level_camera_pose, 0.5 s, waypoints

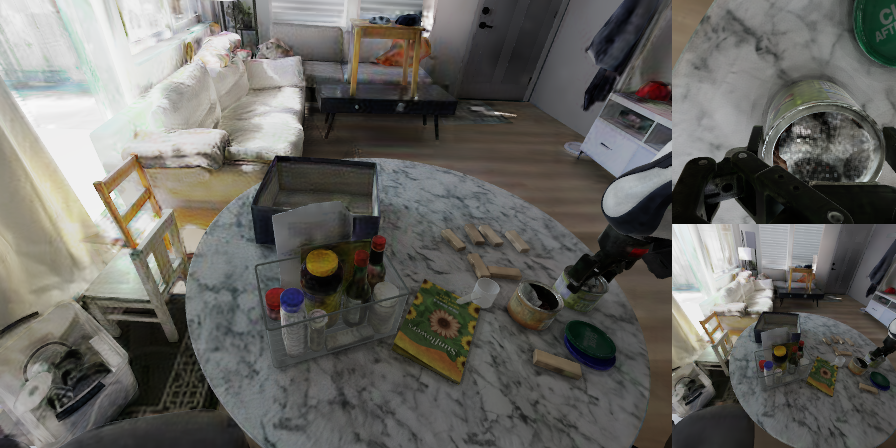R 573 517 471, 0 100 1, -95 0 -31, 87. Camera 566, 3 62 78, 100 -5 0
R643629368500600501405500469087

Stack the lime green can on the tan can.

R643630370500600500405500468088
